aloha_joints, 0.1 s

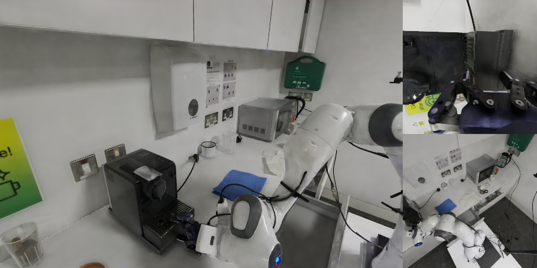R joints 19 35 30 -107 -124 125 45, 618 463 50, 94 6 -33, -33 -3 -94, 69. Camera 226 789 590, 61 -71 -36, -76 -65 0
[0.330, 0.617, 0.527, -1.873, -2.158, 2.184, 0.779, 0.79]

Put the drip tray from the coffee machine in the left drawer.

[0.325, 0.601, 0.532, -1.888, -2.153, 2.174, 0.791, 0.76]
